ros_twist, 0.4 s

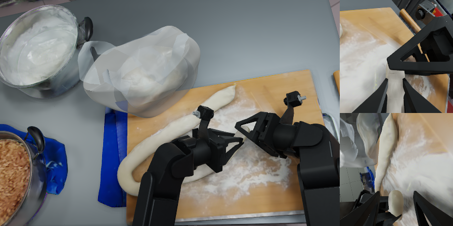R 582 77 59, 20 85 -50, -8 -49 -87, 50. L 557 94 57, 53 -68 -51, -47 -74 49, 19. Camera 358 17 747, 31 33 -89, 23 -94 -27

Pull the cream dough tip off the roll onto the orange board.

right_twist: {linear: {x: 0.001, y: 0.003, z: 0.001}, angular: {x: 0.00, y: -0.06, z: 0.05}}
right_gripper: {position: 0.010}
left_twist: {linear: {x: 0.000, y: 0.001, z: 0.000}, angular: {x: 0.00, y: 0.00, z: 0.00}}
left_gripper: {position: 0.018}
